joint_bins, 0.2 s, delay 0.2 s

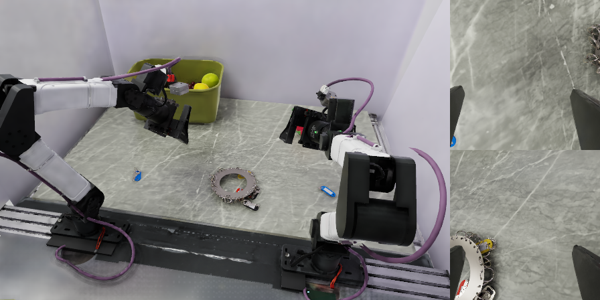R joints 1 55 30 1 -26 11, 305 -221 168, 81 44 -38, 32 -88 -34, 87. L joints -29 71 52 -29 1 -9, 278 142 148, 58 -34 -74, -39 -91 11, 87. Camera -452 -143 705, 77 14 -62, 17 -98 0

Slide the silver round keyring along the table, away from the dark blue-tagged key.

132 140 142 123 150 148 254 144 115 113 146 130 118 255
